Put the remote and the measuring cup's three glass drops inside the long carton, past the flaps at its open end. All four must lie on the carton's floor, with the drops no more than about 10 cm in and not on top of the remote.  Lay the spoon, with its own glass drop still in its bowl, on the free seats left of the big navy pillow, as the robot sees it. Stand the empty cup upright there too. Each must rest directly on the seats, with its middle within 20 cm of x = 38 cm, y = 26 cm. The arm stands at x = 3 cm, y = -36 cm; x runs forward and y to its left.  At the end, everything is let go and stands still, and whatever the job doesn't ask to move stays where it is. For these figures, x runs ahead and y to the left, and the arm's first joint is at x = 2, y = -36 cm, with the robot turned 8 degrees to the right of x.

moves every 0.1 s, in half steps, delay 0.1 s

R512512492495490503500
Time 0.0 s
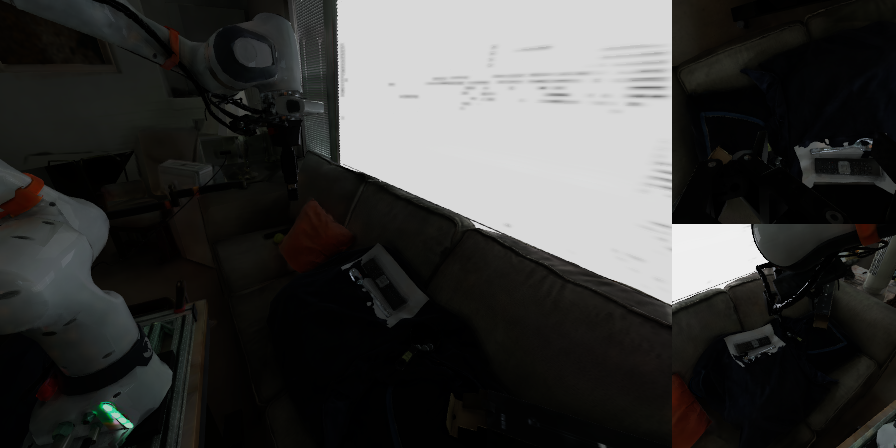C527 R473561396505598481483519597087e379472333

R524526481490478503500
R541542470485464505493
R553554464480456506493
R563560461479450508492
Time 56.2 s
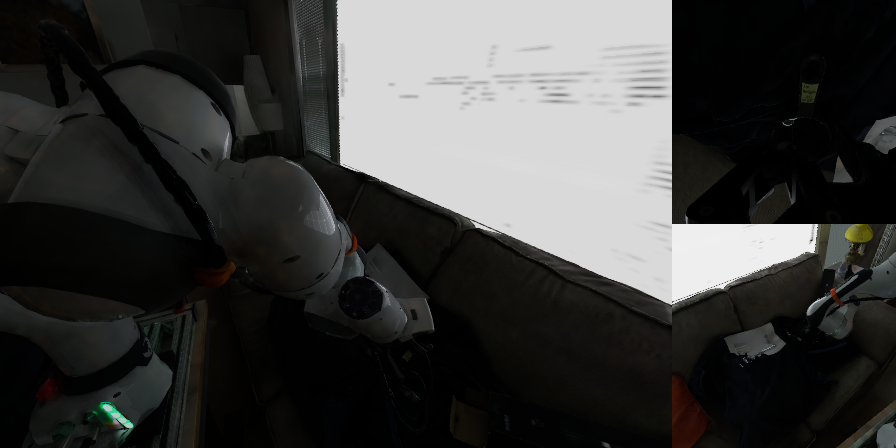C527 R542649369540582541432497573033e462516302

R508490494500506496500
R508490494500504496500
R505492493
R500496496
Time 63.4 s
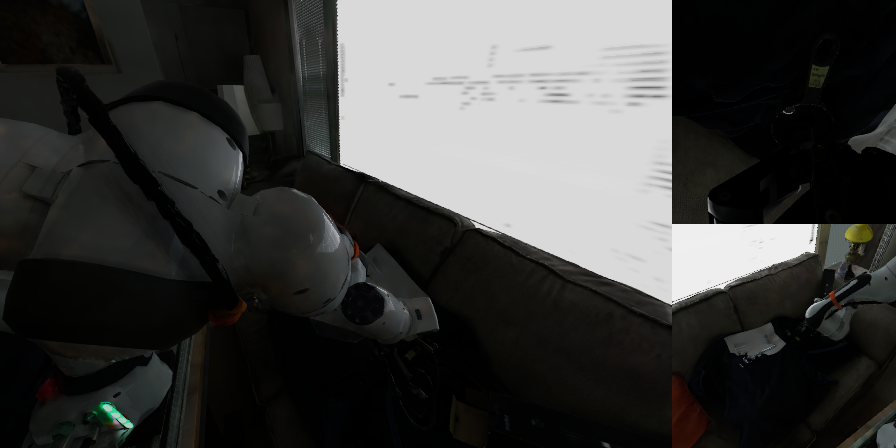C527 R547648372545578543432498574000e464522300

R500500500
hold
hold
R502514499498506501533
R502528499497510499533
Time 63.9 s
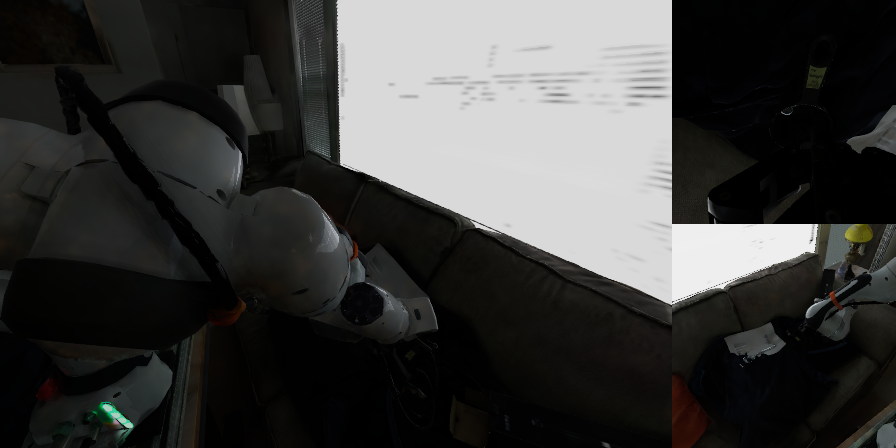C527 R547648372545578544432498573001e464522300

R503546501496516500530
R505560506496518500521
R506552508496516500512
R515550508497512499500
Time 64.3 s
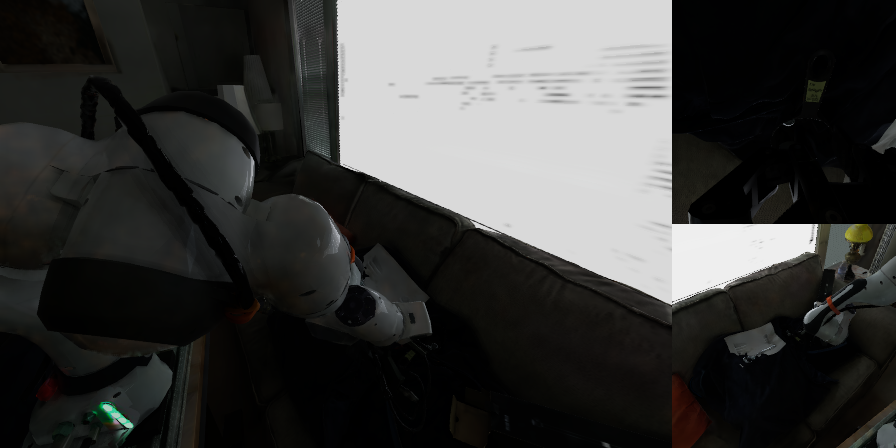C527 R546653372547578540436500576031e466524303

R521544505497510499500
R523540502497510499500
R521532498498510501500
R521530501498508501500
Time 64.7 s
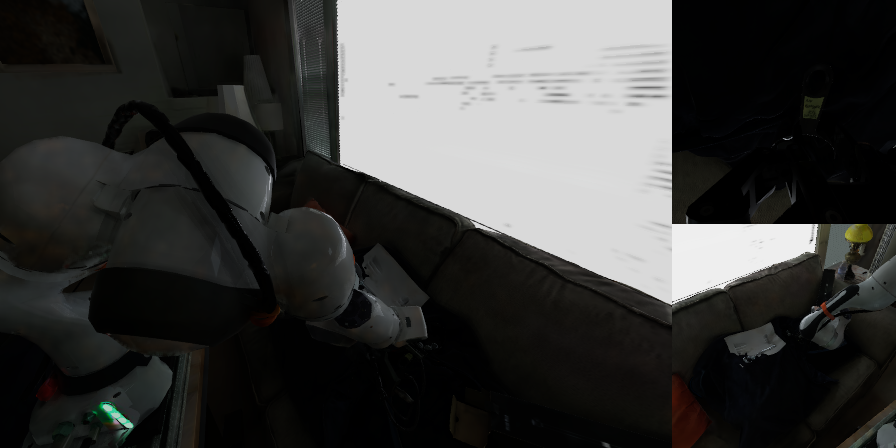C527 R546658374548579538437500578032e469529306

R521528501500508500500
R519528502499506498500
R519530502499506498500
R517530503
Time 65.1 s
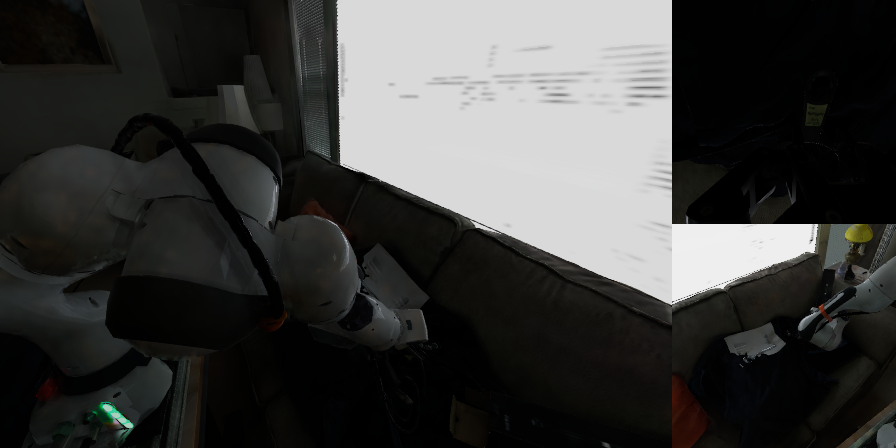C527 R547661374548579538438500579032e470531307

R517526503
R516520501
R515514499
R515512499
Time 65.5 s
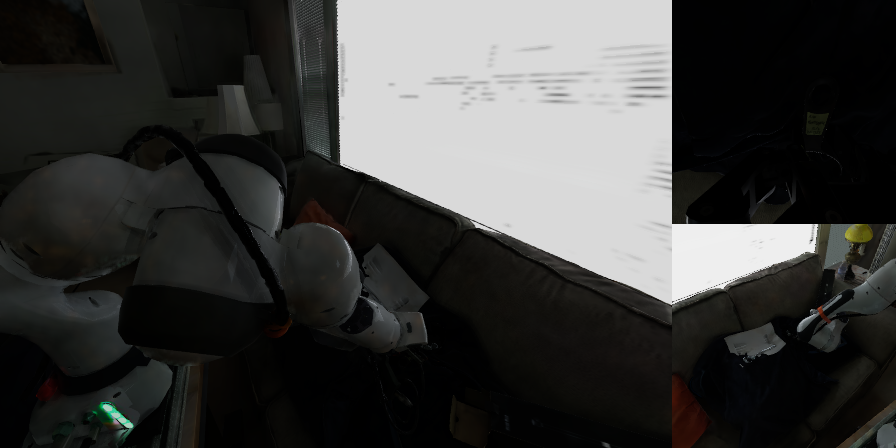C527 R548663375549579538439500579032e471534308

R513510498
R511510499
R507506501
R503504501
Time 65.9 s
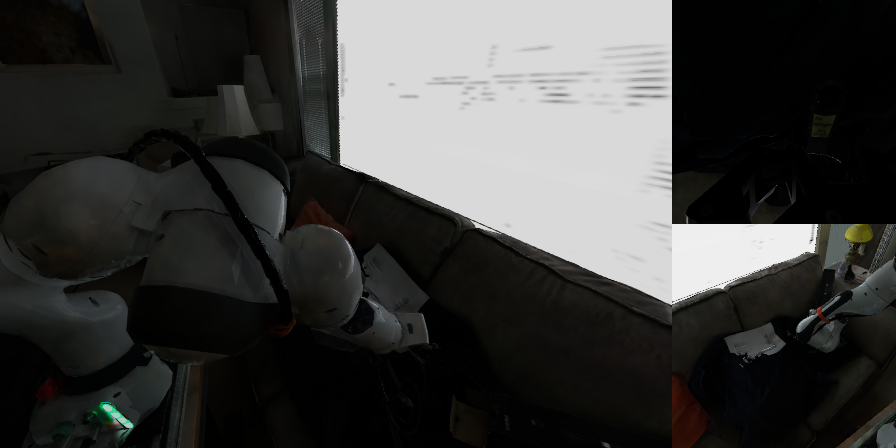C527 R549664375550579537439501580032e471535308

hold
hold
hold
hold
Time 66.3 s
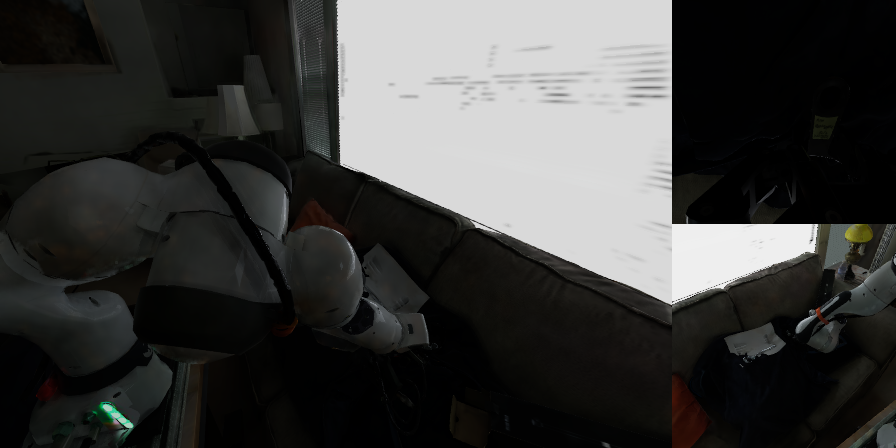C527 R550664375550579536440501580032e472535309

R499498498501500502467
R499498498501500502467
R499498498499500503471
R499498498499500503480
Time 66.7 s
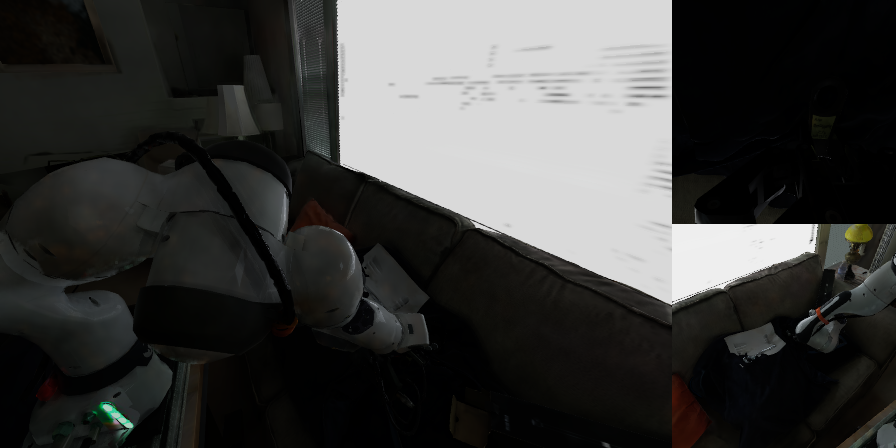C527 R550664375550579536440501580019e472535309

R499498498499500503482
R499498498498500501482
R497498499498500501482
hold
hold
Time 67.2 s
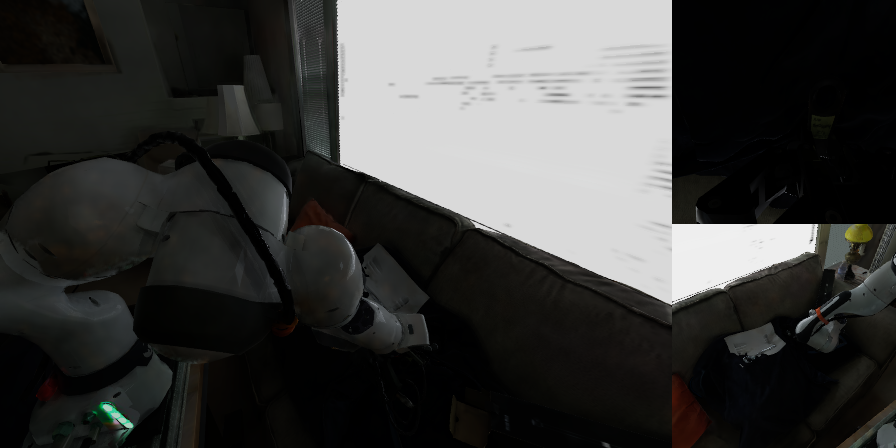C527 R550665375550579536441501580018e472535309

hold
hold
R497482499
R496468497
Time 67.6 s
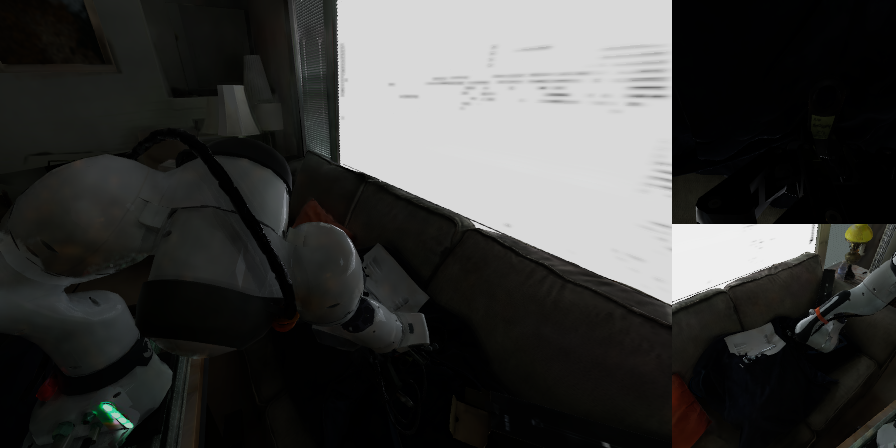C527 R550664374550579535441502580018e472534310

R493448495
R490432494
R487422496
R484416495
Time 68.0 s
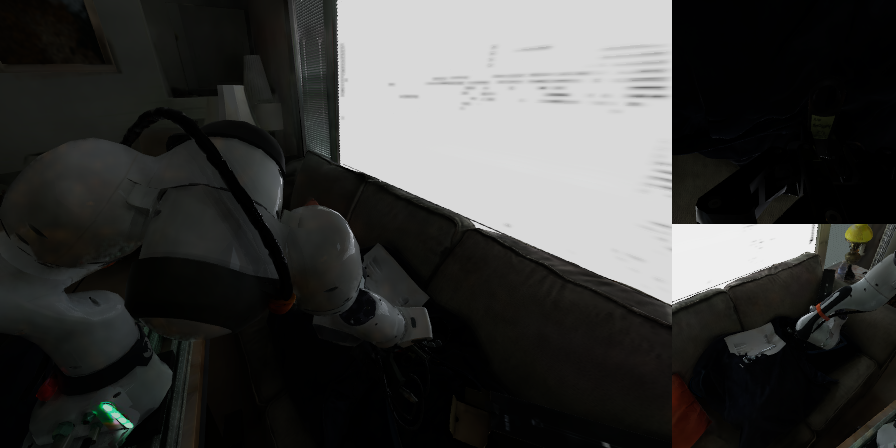C527 R551658373551579535441503581018e470529311

R483438497
R480462497
R481484498
R482496500
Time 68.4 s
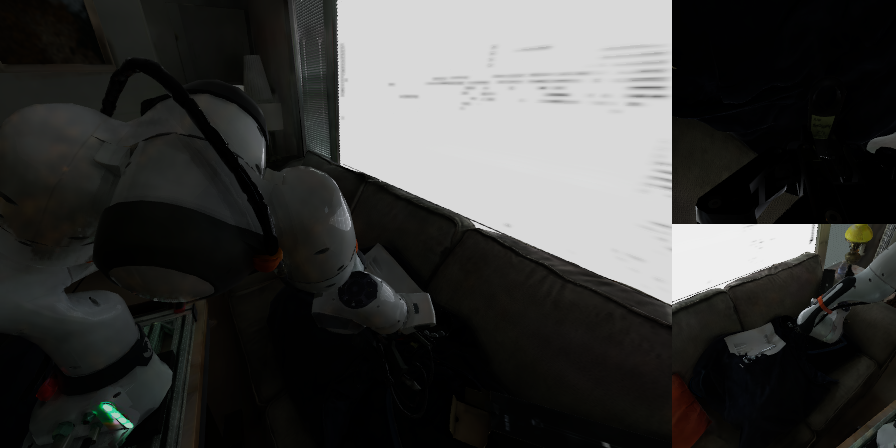C527 R551650373551579534441503580018e468520311

R487500500505498502490
R489498501
R494496501
R497498504
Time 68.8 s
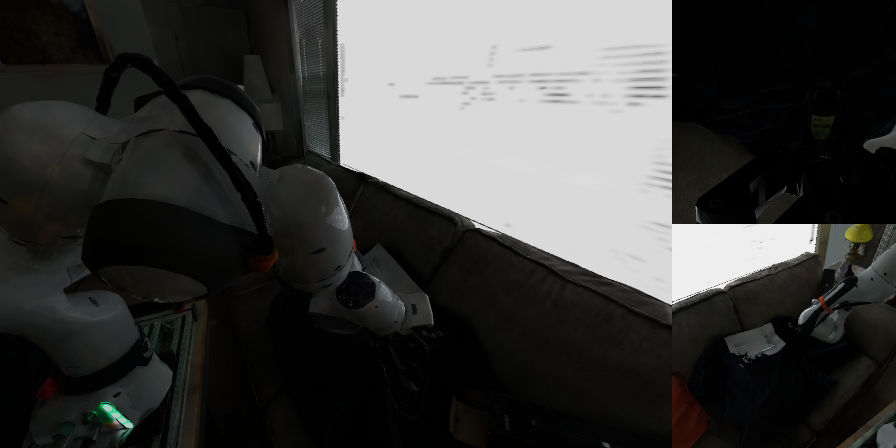C527 R549649372550579535441502581018e467520310

R501500506
R501502506
R503504505
R502504504
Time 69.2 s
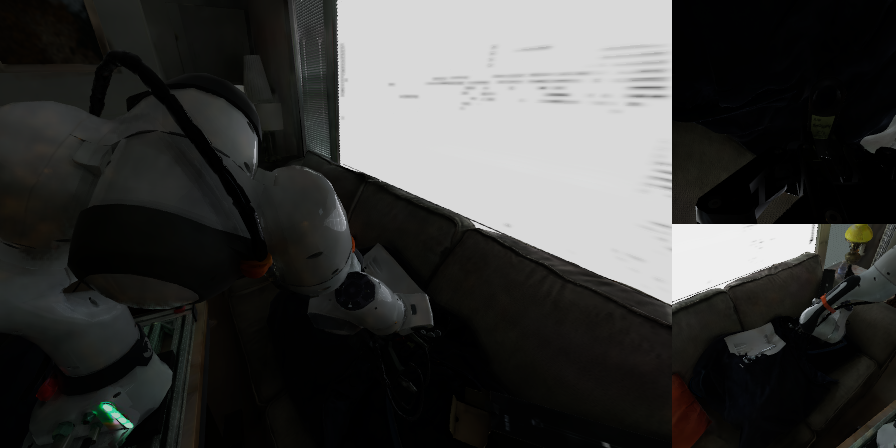C527 R549649373549579536440501580018e466520309

R503504501
R504502500
R506500499
R506500499
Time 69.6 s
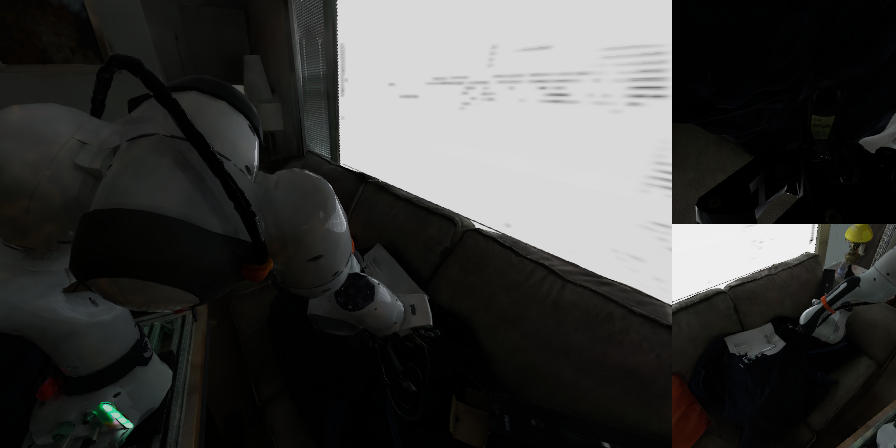C527 R549649373549579537440501580018e467520308

R506500499
R506500499
R504500500
hold
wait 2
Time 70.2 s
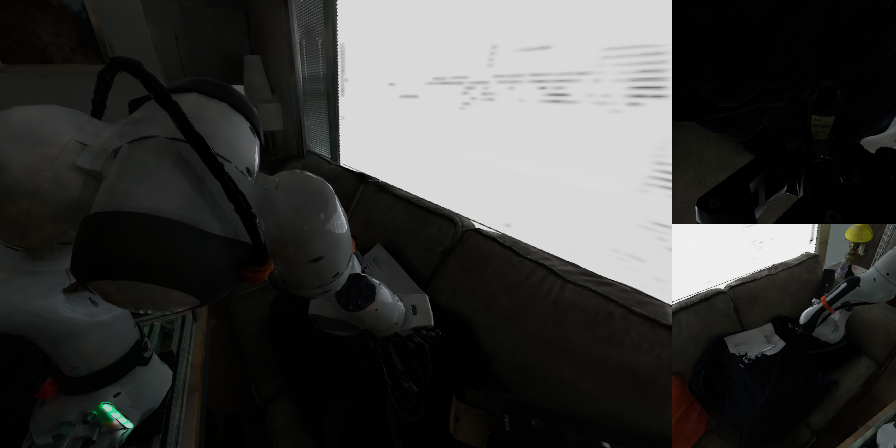C527 R549649373550579537440501580018e467520308

hold
R500494491502510508490
R498488483505520513490
R496482471507532523490
R492474466509542531490
R490464463511546535490
R490456463509548536490
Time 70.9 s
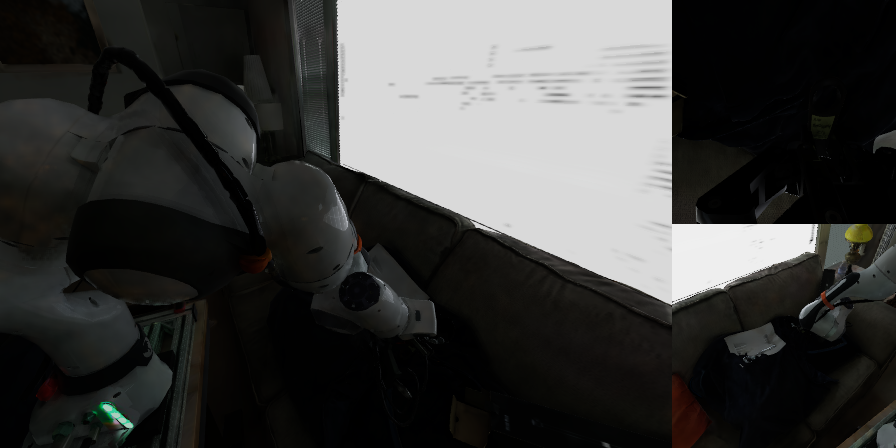C527 R549649369547582533452493587018e466518310

R489456461509548536490
R488456459509550536490
R487454457509550536490
R487454457509552536490
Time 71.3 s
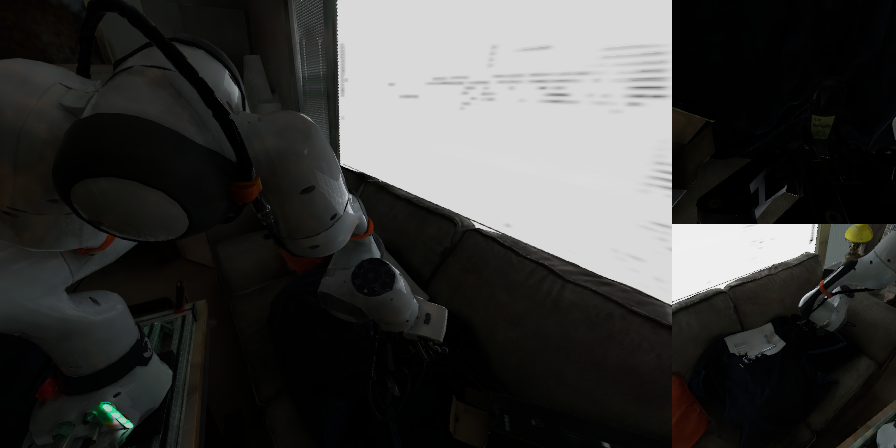C527 R548645363539588528476480595018e462507318

R488452459511552535490
R487450462511552535490
R488450463513552534490
R489450465513552534490
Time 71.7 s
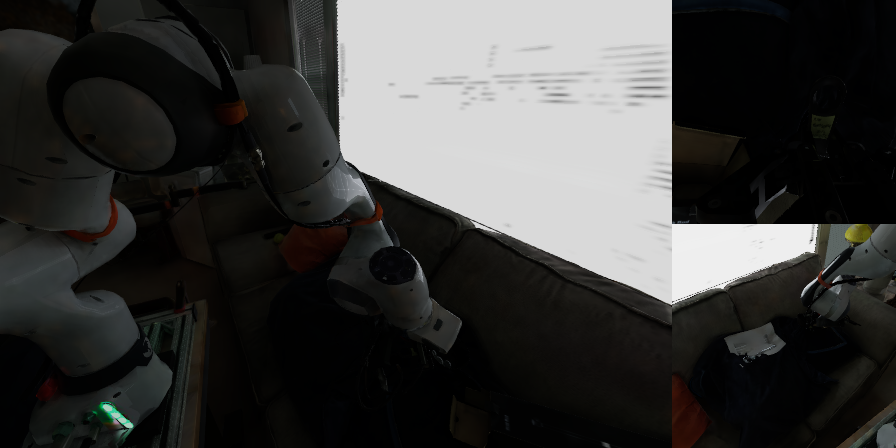C527 R548643357531592524498475597018e458500326

R492452466515552533490
R492452466517550534490
R494456467519546533490
R496458466522544534490
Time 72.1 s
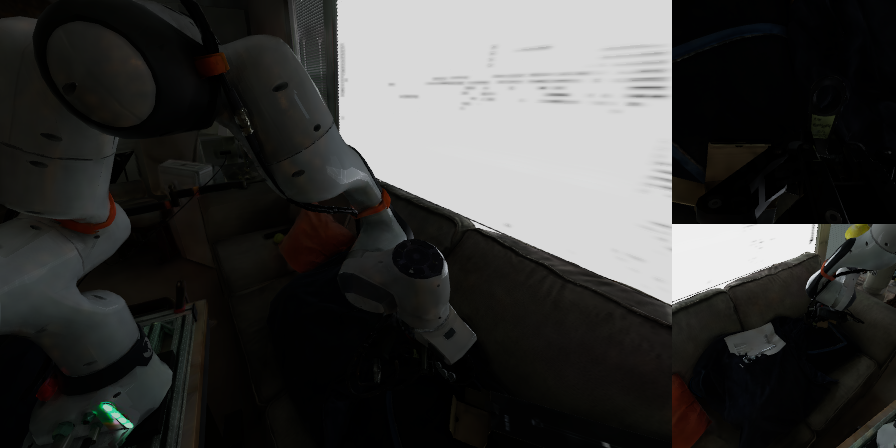C527 R547639351521595524523471593018e455496331

R499464467526538534490
R502466470530532532490
R510472470539524532490
R519480470544518529490
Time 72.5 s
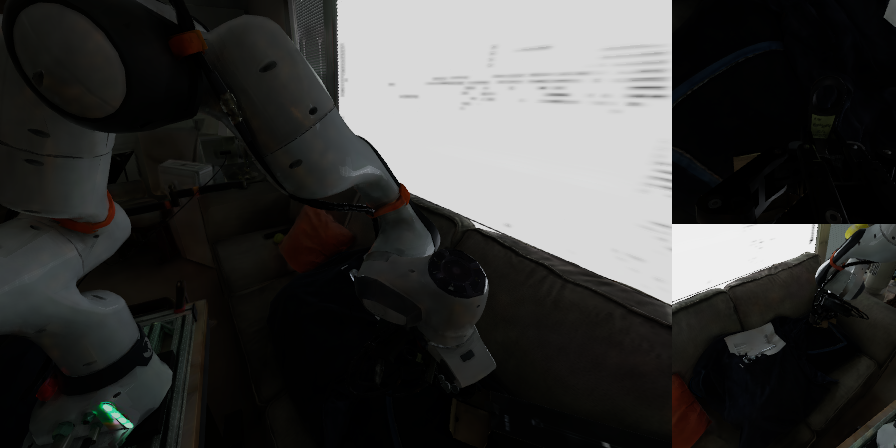C527 R546635345509593535542465584018e455497327

R527488470549512529490
R534496474551508526490
R537498481552506523490
R539498484551504521490
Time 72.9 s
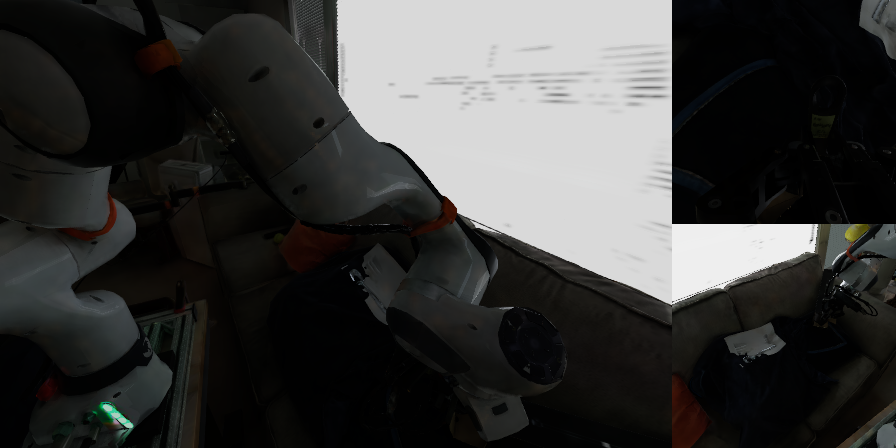C527 R547635339499586551550456575018e458501319

R539496489550504519490
R541494493550504519490
R539492493548504518490
R539490493545504518490
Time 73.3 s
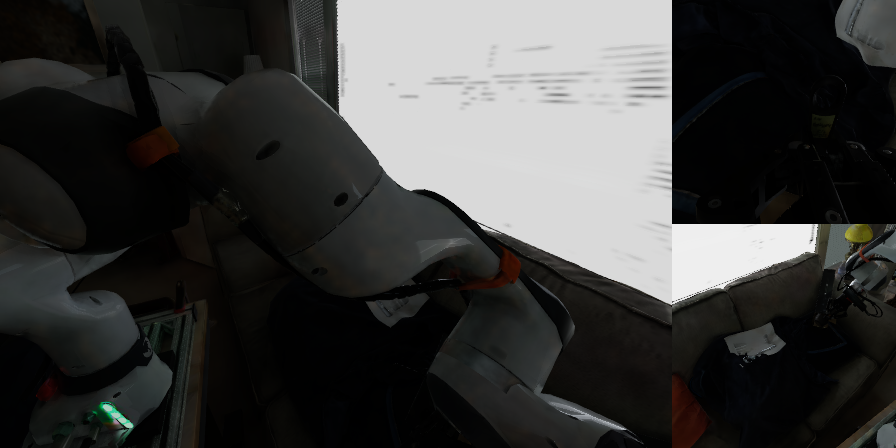C527 R549637334491572569556446564018e463514309

R538488496542504517490
R537486497539506516490
R535484498536506518490
R531482500535508520490
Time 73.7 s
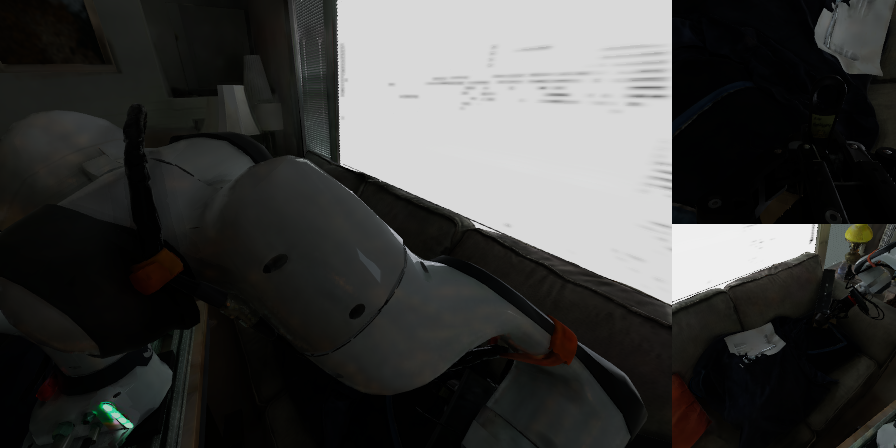C527 R551639331487556582559438552018e467529300

R530480501535508520490
R527478500535508520490
R524478499534508519490
R523478497532508519490
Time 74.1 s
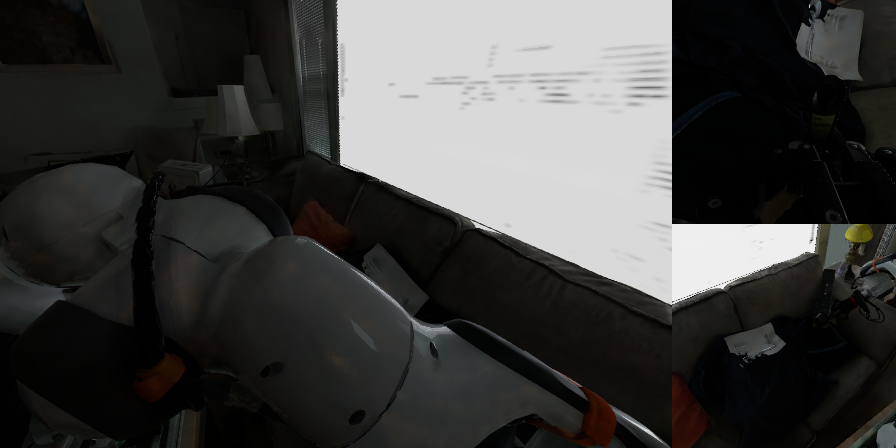C527 R553639330485544589564435542018e468540296

R521476498532508519490
R521474498532508519490
R521474501524506517490
R520474503517504511490
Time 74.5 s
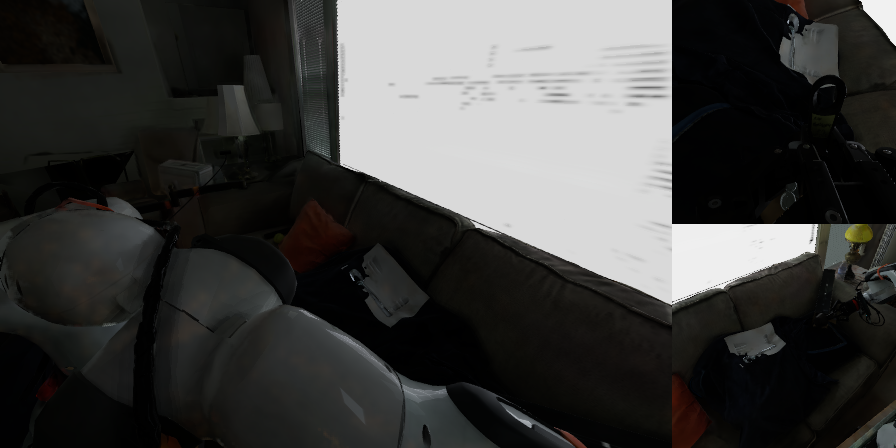C527 R553640328486530594569434531018e467553293

R517472507510502511490
R516470510506500508490
R514468511505500509490
R512468510505500509490
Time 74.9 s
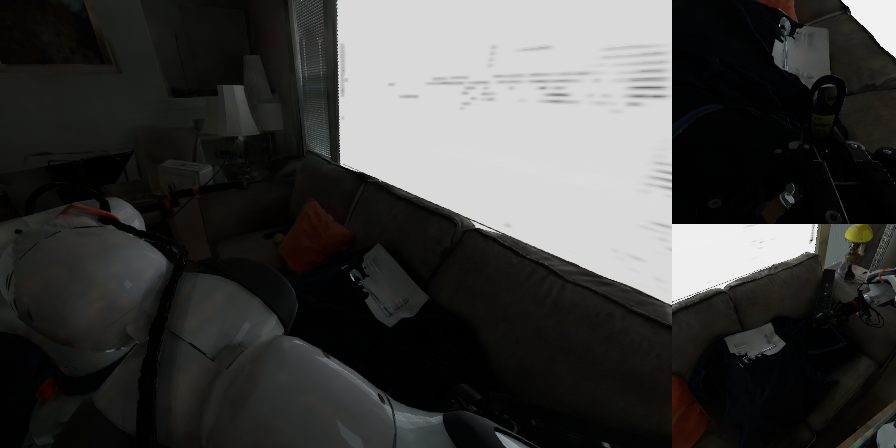C527 R554640328487526596570434527018e467559293

R509474509502500508490
R505484509501500506490
R501494506
R497500504
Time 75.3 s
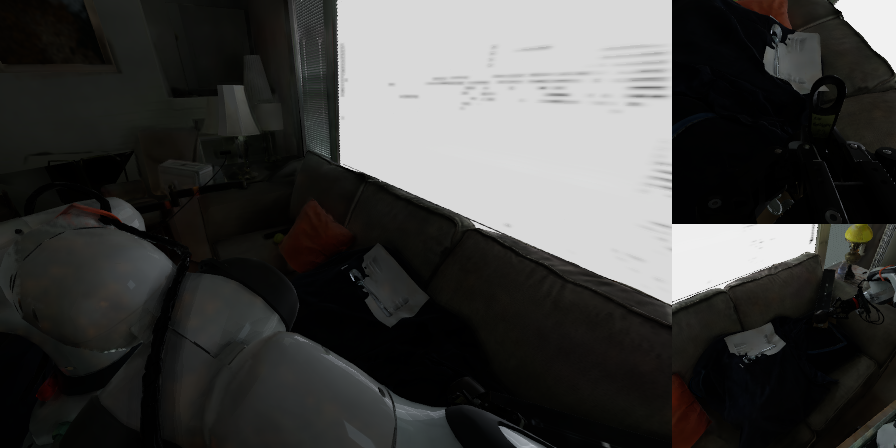C527 R556636329486524596572435526018e467560294

R497504499
R496504497
R496502497
hold
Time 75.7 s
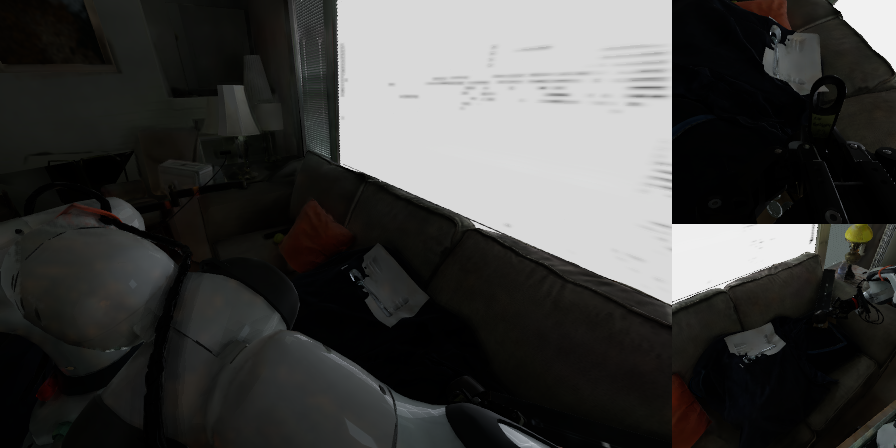C527 R556636329486524596572436526018e467559294

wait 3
R493482504499500498490
R487464505496502497490
R482448509491504496490
R478436514484504490490
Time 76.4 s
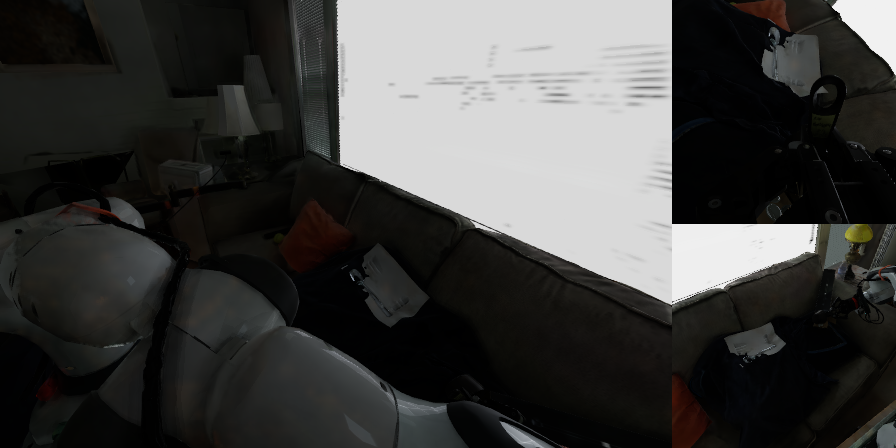C527 R556634330486524596573436526018e467556294

R474440520475502486490
R466450526469500482490
R462466535462496479490
R457480540457494477490
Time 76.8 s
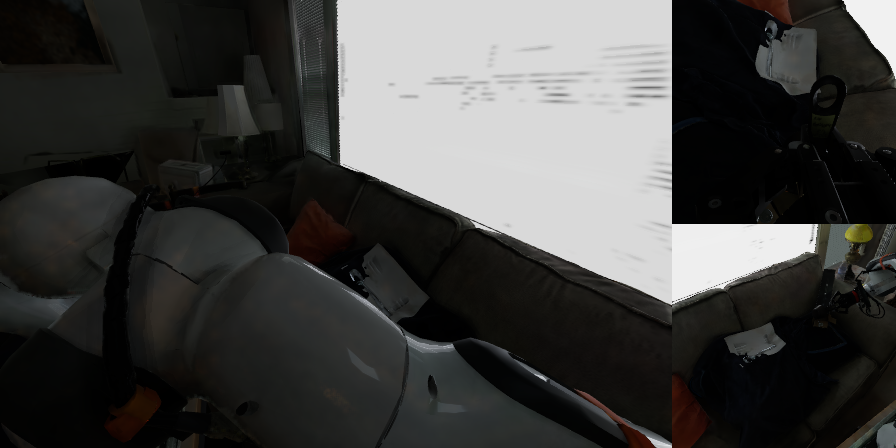C527 R556626332490533594570435530018e466539295

R456490545452490475490
R453494544448488473490
R452496542447486471490
R453496540445486472490
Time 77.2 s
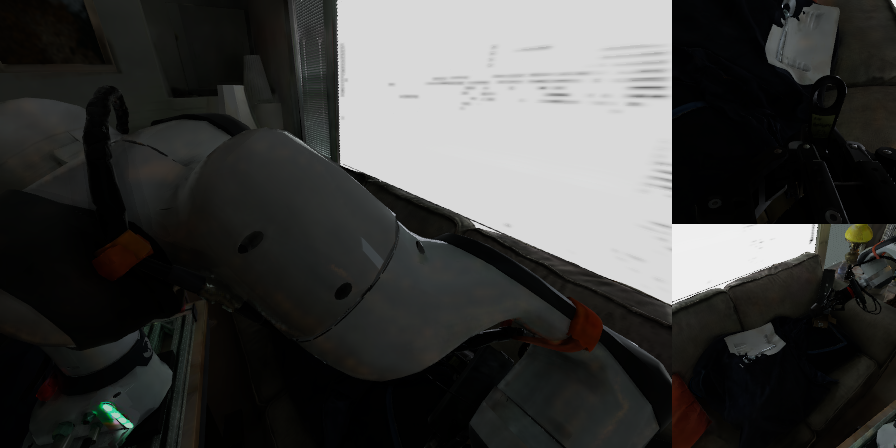C527 R556624339493551586562435544018e464520302

R453498535445486472490
R454498533445486472490
R456496532444484470490
R457496531444484470490
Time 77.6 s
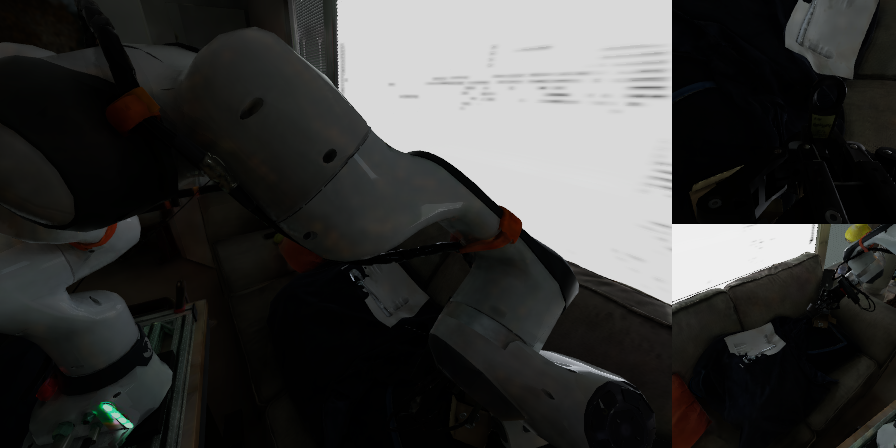C527 R554624347498570571553440560018e459506312

R459494530444484470490
R459492530445484472490
R461492529445484472490
R465490529445486472490
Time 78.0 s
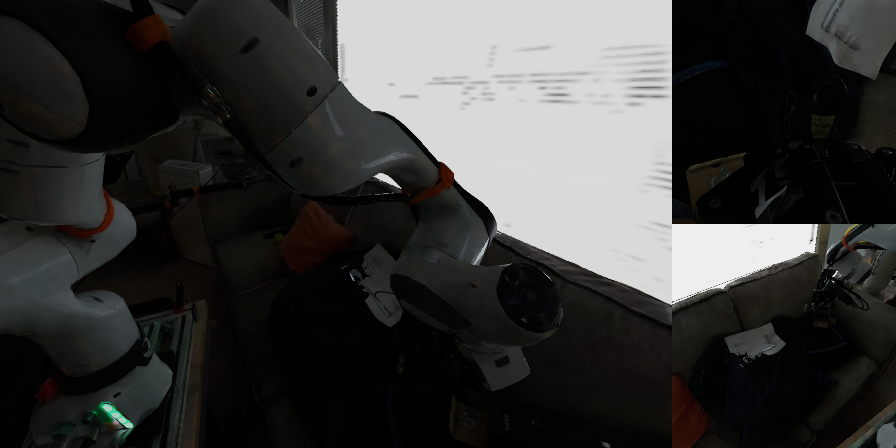C527 R552623354507586550541452578018e453495324

R468488530445486472490
R471486531448488473490
R472484532448488473490
R474484533450488472490
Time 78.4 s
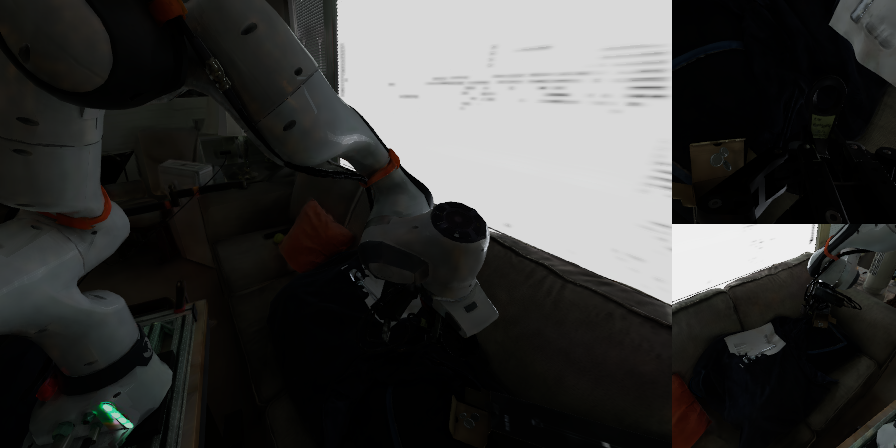C527 R550623359515594530534466588018e448490333

R477484534452488473490
R481484532458488474490
R483484529466490477490
R485486519478492484490
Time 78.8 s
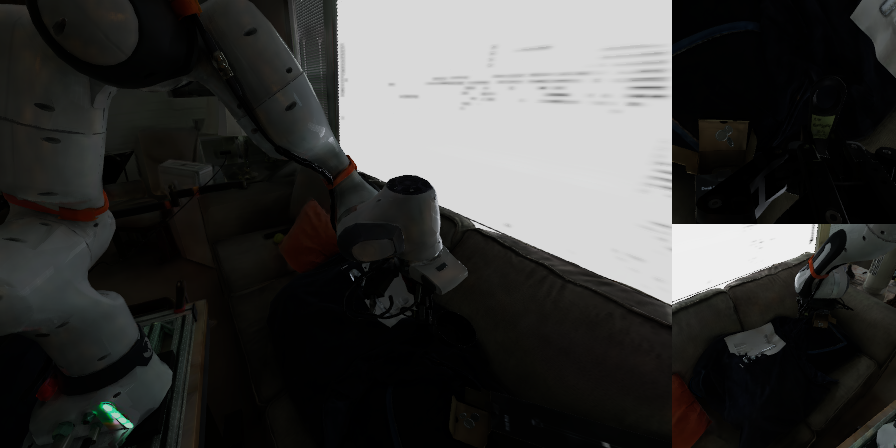C527 R548622364525597509528484595018e444488344

R488488515482492487490
R488488513482490487490
R489488514479490486490
R488492524479490486490
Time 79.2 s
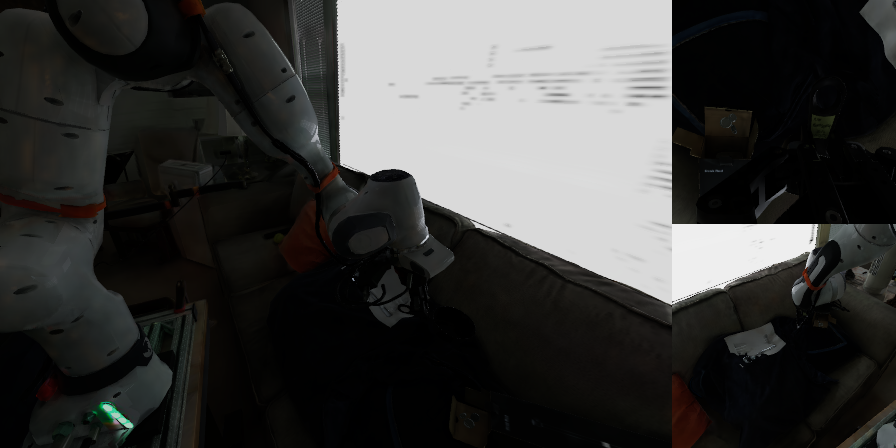C527 R548621365530595499526493596018e441488351

R488494529482490487490
R489498523487490488490
R493504517492490493490
R496508509495490494490
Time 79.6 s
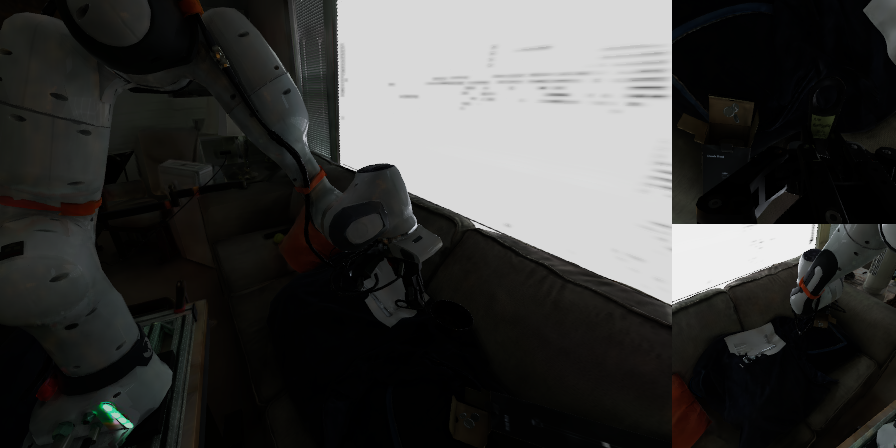C527 R546619368534594492525499597018e437487357

R497508504497492495490
R498508505497492495490
R496508509498492496490
R496508509498492496490
